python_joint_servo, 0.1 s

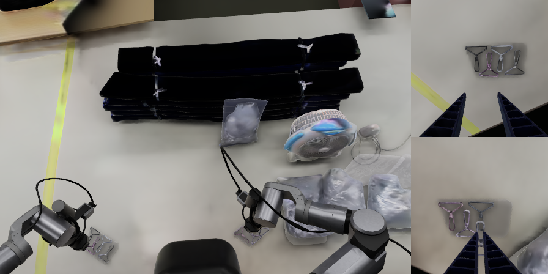R joints -58 -72 72 -120 -70 69 -60, 281 -237 63, 4 6 -100, 58 -81 -3, 9. L joints -31 97 -48 -117 80 63 89, 267 397 106, 4 2 -100, -59 -81 -4, 50. Camera 50 -44 1299, 44 -2 -90, -8 -100 -1
right.servo_j([-1.021, -1.261, 1.254, -2.093, -1.218, 1.205, -1.055])
right.gripper.move(0.009)
left.servo_j([-0.545, 1.693, -0.840, -2.049, 1.400, 1.094, 1.546])
left.gripper.move(0.050)

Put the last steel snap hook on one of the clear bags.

right.servo_j([-1.016, -1.280, 1.254, -2.089, -1.234, 1.198, -1.091])
right.gripper.move(0.000)
left.gripper.move(0.051)
